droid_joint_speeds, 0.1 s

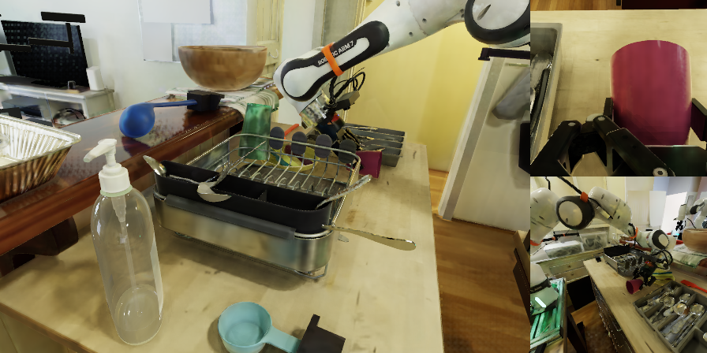R joints -23 56 5 -65 -19 75 -16, 495 -254 38, -75 0 -66, -1 100 0, 65. Camera 408 601 389, 36 -82 -44, -91 -42 3

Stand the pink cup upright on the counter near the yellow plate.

[0.00, -0.11, 0.01, -0.19, -0.03, 0.09, -0.02, 0.00]
